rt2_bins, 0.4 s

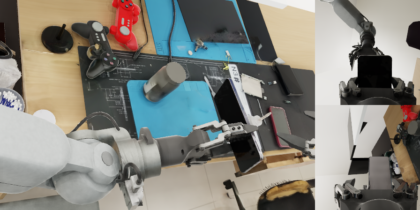R 245 -308 371, 50 81 -32, -14 -29 -95, 89. L 240 -231 321, 3 -96 28, -16 -28 -95, 77. Camera 143 207 716, 32 -53 -78, -19 -85 50

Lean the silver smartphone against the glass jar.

0 128 128 128 128 128 128 0 151 120 131 118 161 143 152
